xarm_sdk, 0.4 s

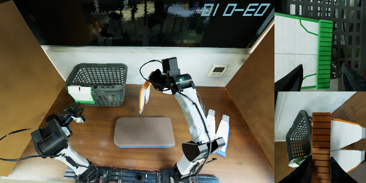R 424 -87 390, 67 44 -61, -30 -59 -75, 27. L 391 404 163, 90 -43 -4, -6 -3 -100, 58. Camera -63 -19 862, 65 2 -76, 1 -100 -2
right.set_servo_cartesian([423.8, -86.9, 389.9, -128.9, -15.0, -45.0])
right.set_gripper_position(218)
left.set_servo_cartesian([391.0, 404.0, 163.1, -92.4, -3.1, -115.1])
left.set_gripper_position(466)

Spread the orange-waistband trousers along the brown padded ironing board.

right.set_servo_cartesian([377.2, -35.5, 392.4, -129.4, -15.2, -37.8])
right.set_gripper_position(0)
left.set_servo_cartesian([331.7, 403.5, 189.8, -92.1, -1.7, -113.7])
